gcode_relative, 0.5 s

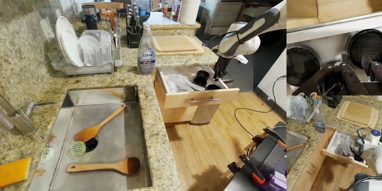R 580 -244 -43, -1 -1 -100, -78 63 0, 31. Camera 263 614 504, 58 -44 -68, -59 -80 2

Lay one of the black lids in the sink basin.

G91 G1 X-0.4 Y0.9 Z-36.6 A0.0 B0.0 C0.0 S31.0
